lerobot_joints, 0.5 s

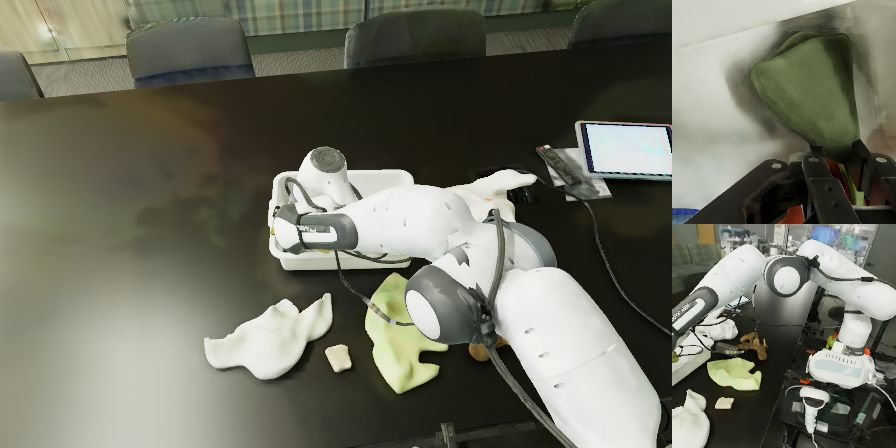R joints 24 67 5 -65 6 150 40, 728 391 46, 21 24 -95, 30 91 30, 22. Camera -43 373 1073, 61 -7 -79, -11 -99 0
{"j1.pos": 24.0, "j2.pos": 67.5, "j3.pos": 4.5, "j4.pos": -64.7, "j5.pos": 5.5, "j6.pos": 150.1, "j7.pos": 39.8, "grip.pos": 25}

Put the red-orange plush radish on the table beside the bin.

{"j1.pos": 25.1, "j2.pos": 52.6, "j3.pos": 4.2, "j4.pos": -75.3, "j5.pos": 5.3, "j6.pos": 145.8, "j7.pos": 42.0, "grip.pos": 1}
